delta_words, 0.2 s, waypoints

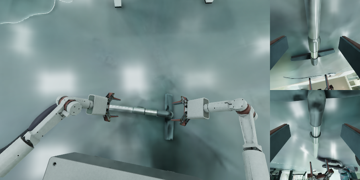R 212 794 141, -52 85 7, -13 0 -99, 77. L -74 811 164, 56 83 9, 13 -19 97, 78. Base. Camera 934, 2 95 31, 100 -2 0

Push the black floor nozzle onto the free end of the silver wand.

R right 6 up 7 tipaway 0 open 1 L left 6 up 7 near 1 open 1 B500500500
